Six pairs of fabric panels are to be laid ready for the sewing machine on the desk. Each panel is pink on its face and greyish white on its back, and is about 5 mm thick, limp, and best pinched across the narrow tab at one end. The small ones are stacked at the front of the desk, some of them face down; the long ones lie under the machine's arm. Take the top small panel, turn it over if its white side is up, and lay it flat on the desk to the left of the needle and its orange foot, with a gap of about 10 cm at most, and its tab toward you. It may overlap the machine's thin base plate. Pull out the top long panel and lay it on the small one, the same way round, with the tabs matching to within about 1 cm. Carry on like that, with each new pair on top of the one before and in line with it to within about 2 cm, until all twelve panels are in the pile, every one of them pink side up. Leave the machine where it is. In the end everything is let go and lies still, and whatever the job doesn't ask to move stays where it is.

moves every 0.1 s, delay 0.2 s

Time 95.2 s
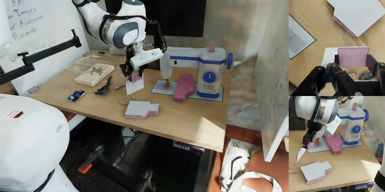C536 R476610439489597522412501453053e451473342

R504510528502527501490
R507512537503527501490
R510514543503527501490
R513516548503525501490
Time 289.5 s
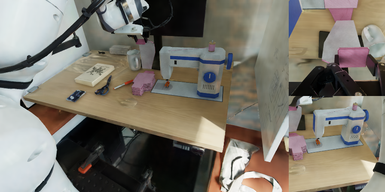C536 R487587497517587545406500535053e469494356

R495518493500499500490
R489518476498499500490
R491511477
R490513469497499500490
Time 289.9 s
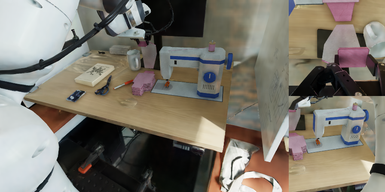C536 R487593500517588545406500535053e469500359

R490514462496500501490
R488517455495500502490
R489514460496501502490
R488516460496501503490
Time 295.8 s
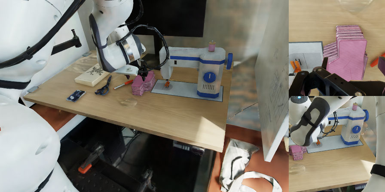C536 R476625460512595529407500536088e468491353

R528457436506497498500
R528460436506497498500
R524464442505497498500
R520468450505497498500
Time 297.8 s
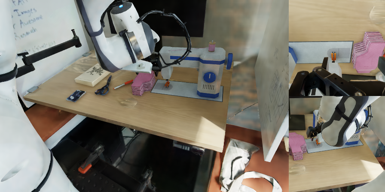C536 R492604432514591538406500535088e465470330

hold
hold
hold
hold
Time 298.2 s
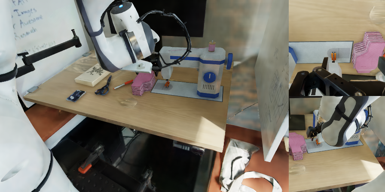C536 R492604432514591538406500535088e465470330

hold
hold
hold
hold
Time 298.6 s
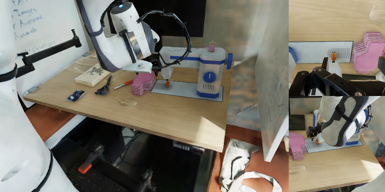C536 R492604432514591538406500535088e465470330

done
